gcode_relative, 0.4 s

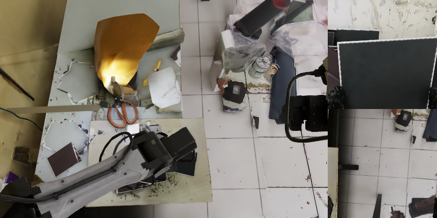R 271 -348 305, 46 3 -89, 1 -100 -2, 94. L 223 0 72, 19 7 -98, 8 -100 -6, 77. Camera 74 -30 799, 40 -2 -92, -4 -100 0

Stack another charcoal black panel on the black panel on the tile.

T2 G91 G1 X9.3 Y-41.1 Z-10.1 A0.3 B0.2 C5.4 S66.2
